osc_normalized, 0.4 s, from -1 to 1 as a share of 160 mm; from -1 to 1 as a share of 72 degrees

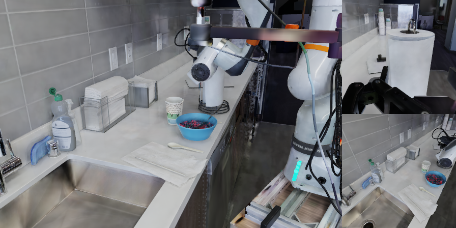R 535 -222 286, 46 -89 -5, -89 -46 0, 88. Camera -224 912 555, 62 -69 -37, -75 -67 -1

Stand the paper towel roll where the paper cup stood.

[0.159, -0.286, -0.016, 0.000, 0.000, 0.000, -1.00]
